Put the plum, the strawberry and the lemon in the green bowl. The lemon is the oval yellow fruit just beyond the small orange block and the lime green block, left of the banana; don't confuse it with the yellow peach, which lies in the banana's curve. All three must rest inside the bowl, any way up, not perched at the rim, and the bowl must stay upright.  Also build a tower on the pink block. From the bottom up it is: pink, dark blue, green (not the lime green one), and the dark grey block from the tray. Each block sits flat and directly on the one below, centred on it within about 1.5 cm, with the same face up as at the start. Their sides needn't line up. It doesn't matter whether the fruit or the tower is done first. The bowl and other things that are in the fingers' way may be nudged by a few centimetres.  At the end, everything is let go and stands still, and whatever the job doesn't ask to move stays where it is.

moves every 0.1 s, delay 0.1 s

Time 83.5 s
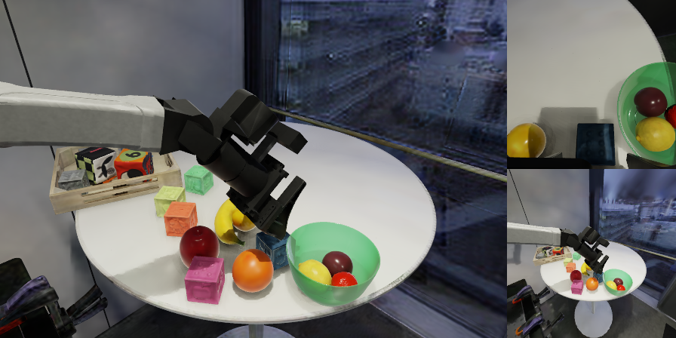C529 R506588369559573534551499414074

R505541503498500504500
R502532502498500504500
R501527501498500503500
R501526501498500504500
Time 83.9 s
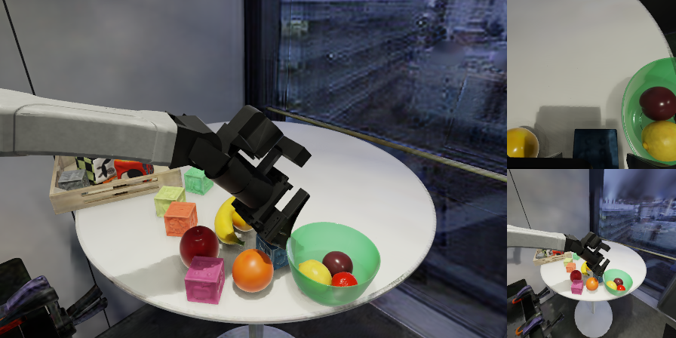C529 R508593369559574534551499414074

R500526500498500504500
R499526500498500504500
R499526500498500504500
R498524500497500504500
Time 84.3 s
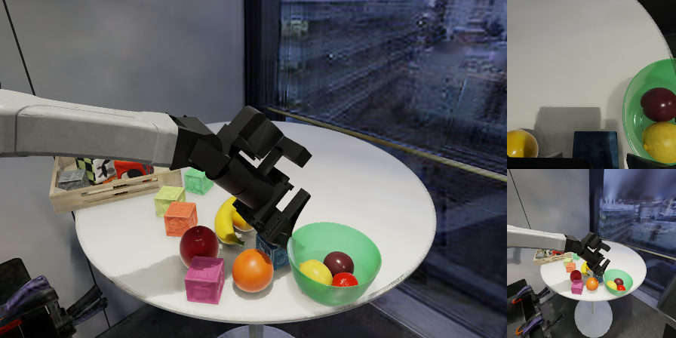C529 R508595370559573534551499414074

R498518499498500504500
R498508499
hold
R499495500
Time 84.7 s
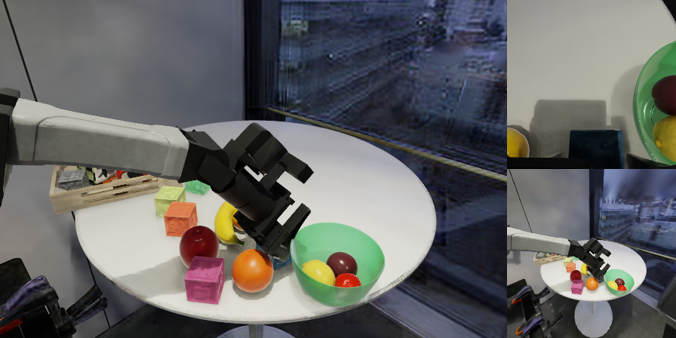C529 R508601370556576533551499414074

R499495500
R499495500
R499495500
R499495500
R500495500
R500495500
R501495500
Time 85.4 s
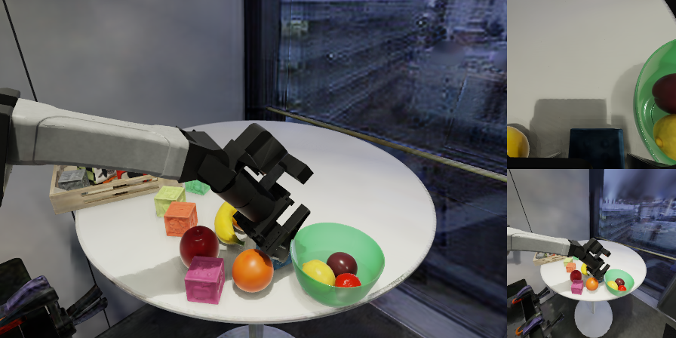C529 R508601369555577532551499414074

R501494501
R501494501
R501494501
R502494501
R502494501
R502494501
R502495501
R501496500
